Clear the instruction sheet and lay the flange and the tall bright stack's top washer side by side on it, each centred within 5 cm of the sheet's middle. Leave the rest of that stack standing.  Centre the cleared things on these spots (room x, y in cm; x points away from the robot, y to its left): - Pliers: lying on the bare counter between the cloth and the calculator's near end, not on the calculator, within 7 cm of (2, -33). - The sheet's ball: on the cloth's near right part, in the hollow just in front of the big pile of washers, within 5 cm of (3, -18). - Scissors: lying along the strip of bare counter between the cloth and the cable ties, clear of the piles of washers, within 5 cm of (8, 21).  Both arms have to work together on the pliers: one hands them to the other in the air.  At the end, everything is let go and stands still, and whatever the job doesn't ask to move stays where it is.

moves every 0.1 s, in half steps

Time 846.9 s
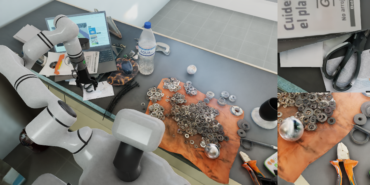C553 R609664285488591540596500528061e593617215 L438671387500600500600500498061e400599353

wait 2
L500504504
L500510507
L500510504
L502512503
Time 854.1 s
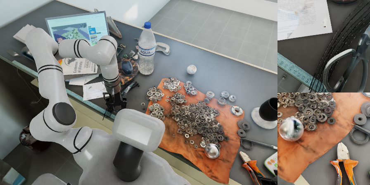C553 R609664285488591540596500528061e593617215 L477672356500600501600500507035e427595368

L557534479
L550536478
L538530481500502500490
L519520488
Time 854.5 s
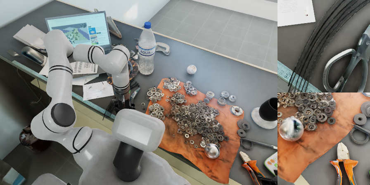C553 R609664285488591540596500528061e593617215 L485678352500600501600500507035e436599371

L509512495
L502506499500500500528
L501504497500500500528
L501502497499500498524e501512502
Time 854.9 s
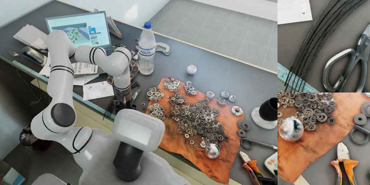C553 R609664285488591540596500528061e593617215 L486679352500600501600500507058e437599371

L501502497499500498507e500512500
L497504499
hold
hold
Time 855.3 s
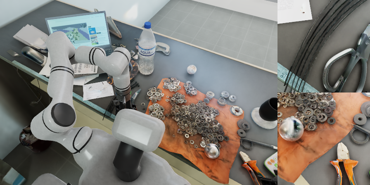C553 R609664285488591540596500528061e593617215 L486679352501600501600499508061e437600371

L500490500
L500478500
L501460502
L502448503
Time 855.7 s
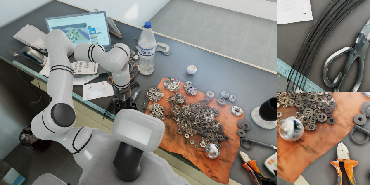C553 R609664285488591540596500528061e593617215 L486674351501600500600499507061e437598371

L500452504
L500464504
L499482503
L501492502
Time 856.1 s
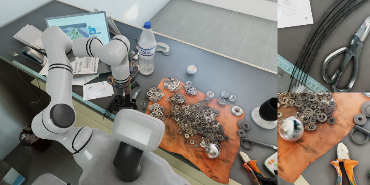C553 R609664285488591540596500528061e593617215 L486668352501600500600499507061e437594370

hold
hold
R499500514500504500500 L480496510
R499500529500506500500 L462492519500496500500
R500498542502508499500 L440492528499492503500
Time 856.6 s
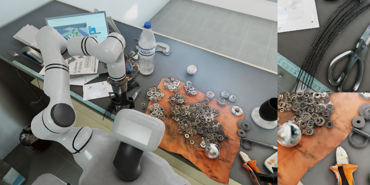C553 R609664289489591541597501524061e595617216 L482667354501600500600499508061e432593369

R502498548502510499500 L432492530501492502500
R503498547503510498500 L432492530501492502500
R502498548503510498500 L431492529501492502500
R501500551502510499500 L429492530498492501500
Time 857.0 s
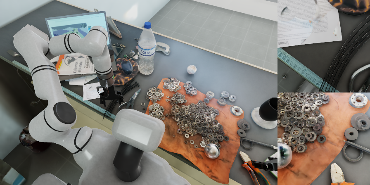C553 R609664298493590543599501515061e597616221 L469665360501600501599499510061e418592364

R502498548501508497500 L431494529499492503500
R502496548501510497500 L431492529499490503500
R503498550502510499500 L429490530500492500500
R503498550503508498500 L430492527498490501500
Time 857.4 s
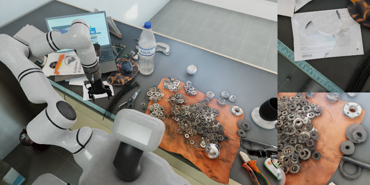C553 R609664308496590544600500507061e601615227 L457663366501600501599499513061e406591356

R502498548503510498500 L429494525499490503500
R501498551502510499500 L430492527499490503500
R500496549502510499500 L430494527499490503500
R501494551503510498500 L430494527498490501500
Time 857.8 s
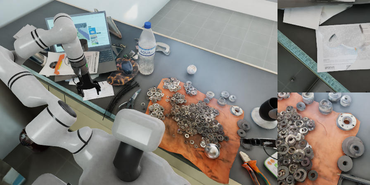C553 R609664317500590545600500498061e603615233 L444661371501600501599499517061e398590348

R501496551502510499500 L427492526498490501500
R500498549502510499500 L430492524498490501500
R501498551503510498500 L433494525498492501500
R499498552502510499500 L430492527499492503500
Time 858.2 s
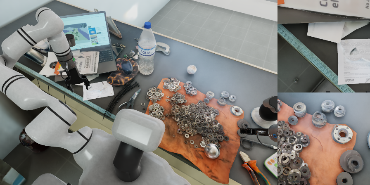C553 R610664326505589545599500490061e606614241 L431659377501600500598499521061e393590343

R498498550502508499500 L433492525499490503500
R497496549502508499500 L439492523500492500500
R498498543503508501500 L445494522500494500500e494486483
R497498537503506501500 L452496518498492501500e498482485
